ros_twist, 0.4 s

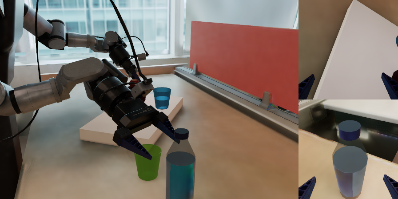R 409 -551 155, 47 -80 -37, -86 -50 0, 102. L 581 220 94, 51 -50 -70, -29 -87 41, 103. Camera 195 -1119 467, 29 91 -31, 95 -30 -1

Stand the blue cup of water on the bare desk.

right_twist: {linear: {x: -0.008, y: 0.013, z: 0.021}, angular: {x: 0.00, y: 0.00, z: 0.00}}
right_gripper: {position: 0.103}
left_twist: {linear: {x: 0.000, y: 0.000, z: 0.000}, angular: {x: 0.00, y: 0.00, z: 0.00}}
left_gripper: {position: 0.103}
